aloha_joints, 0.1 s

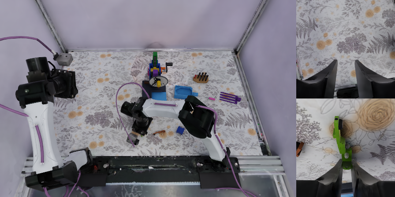R joints 63 123 88 -56 0 -92, 214 33 16, 0 0 -100, 42 91 0, 15. L joints 14 63 86 -71 17 17, 239 327 311, 69 -12 -71, -17 -99 1, 30. Camera -192 20 958, 51 0 -86, -1 -100 0
[0.237, 1.102, 1.501, -1.241, 0.295, 0.292, 0.35, 1.096, 2.142, 1.543, -0.977, 0.001, -1.609, 0.17]

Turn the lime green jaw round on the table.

[0.237, 1.102, 1.501, -1.241, 0.295, 0.292, 0.35, 1.096, 2.144, 1.548, -0.978, -0.001, -1.610, 0.44]
